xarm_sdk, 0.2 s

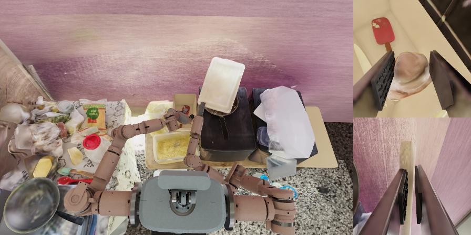R 553 -109 471, 94 -23 24, -23 9 97, 7. L 632 -27 181, 44 -34 -83, -55 -84 6, 38. Camera -94 19 1506, 48 2 -88, 3 -100 0
right.set_servo_cartesian([552.7, -109.4, 470.7, 76.1, 1.9, 75.8])
right.set_gripper_position(69)
left.set_servo_cartesian([631.6, -26.7, 181.0, 176.1, -33.5, -30.9])
left.set_gripper_position(390)

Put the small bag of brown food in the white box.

right.set_servo_cartesian([553.3, -111.2, 471.8, 76.0, 2.0, 75.7])
right.set_gripper_position(0)
left.set_servo_cartesian([623.2, -37.7, 154.6, 173.1, -34.9, -26.4])
left.set_gripper_position(0)
